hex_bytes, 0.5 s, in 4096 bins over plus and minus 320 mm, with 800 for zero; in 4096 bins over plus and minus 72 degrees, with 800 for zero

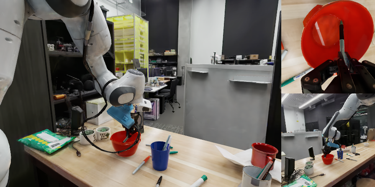R -60 364 797, -12 94 31, -74 -29 61, 10. Camera 437, 0 19 98, 100 0 0

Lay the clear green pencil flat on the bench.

7797E36BA7F387098BFF0
